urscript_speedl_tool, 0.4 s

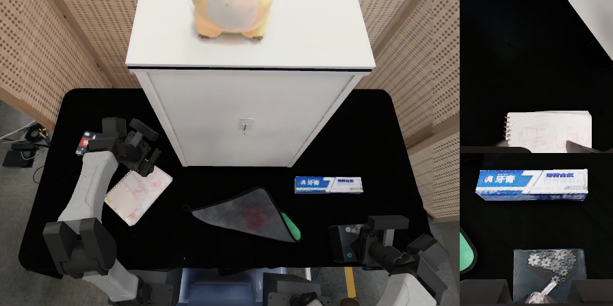R 390 792 11, -9 85 51, 100 8 3, 17. L -294 834 280, 24 92 31, 81 -1 -58, 74. Camera 901, 1 93 37, 100 -1 0

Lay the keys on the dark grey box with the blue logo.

speedl(in_tool([-0.008, 0.000, 0.013, 0.00, 0.01, 0.00]), a=5) # right
rq_move(255) # right
speedl(in_tool([0.000, 0.000, 0.000, 0.00, 0.00, 0.00]), a=5) # left
rq_move(0) # left
